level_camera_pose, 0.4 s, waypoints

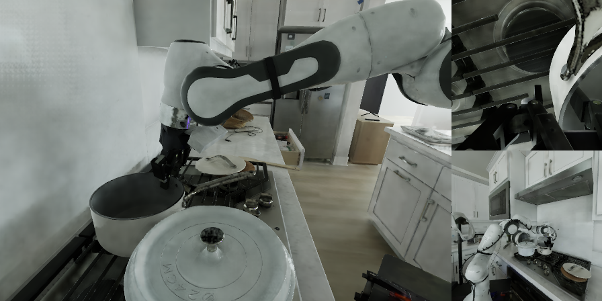R -140 295 528, -19 98 8, -38 0 -92, 32. Camera 425, 1 36 93, 100 -4 0
R465574382481598508462500408032

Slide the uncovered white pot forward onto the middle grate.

R465574382481598508462500408000
